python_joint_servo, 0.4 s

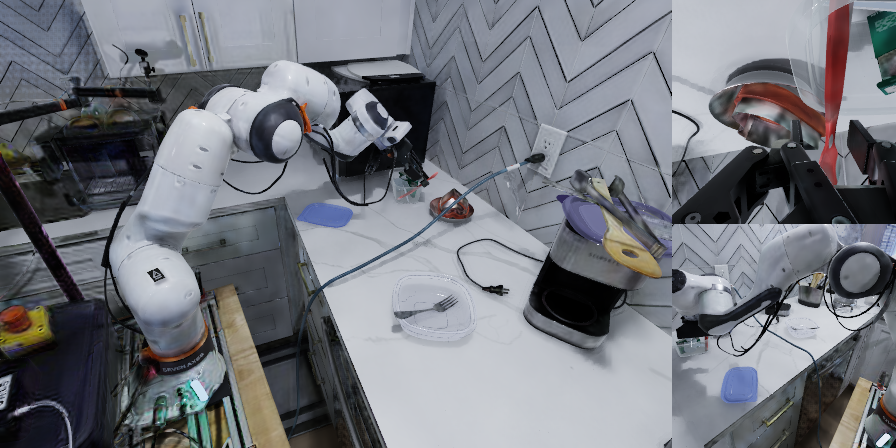R joints 14 33 10 -82 -56 125 90, 780 177 90, 51 -44 -74, 63 77 -2, 38. Camera 109 -551 589, 35 74 -57, 90 -44 -2
arm.servo_j([0.245, 0.584, 0.173, -1.437, -0.981, 2.189, 1.578])
arm.gripper.move(0.038)

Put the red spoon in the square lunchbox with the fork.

arm.servo_j([0.230, 0.588, 0.179, -1.436, -0.972, 2.222, 1.561])
arm.gripper.move(0.000)
